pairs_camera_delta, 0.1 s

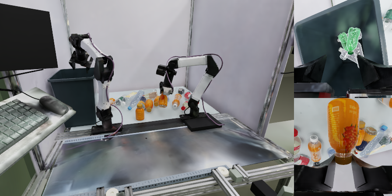R 124 -37 1276, -19 85 48, -98 -16 -12, 39. L -459 -199 1181, -23 43 87, 96 26 13, 86. Camera 608, -2 -93 -37

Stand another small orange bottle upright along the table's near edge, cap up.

R: position x=+0 y=+2 z=-5 rotation rx=+13.2 ry=-6.1 rz=-1.6 grip=-39 | L: position x=+0 y=+0 z=+0 rotation rx=-0.1 ry=+0.0 rz=-0.1 grip=+1
